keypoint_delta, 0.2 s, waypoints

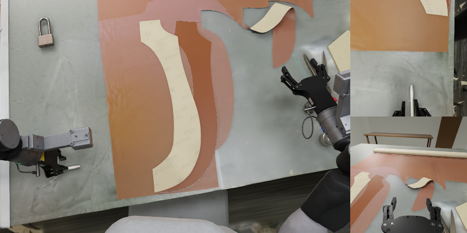R 312 695 321, -27 26 93, 96 1 28, 70. L -315 805 91, 14 99 -5, 20 -8 -98, 20. Camera 851, -1 96 27, 100 1 0

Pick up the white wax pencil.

L499499495502500496501500504
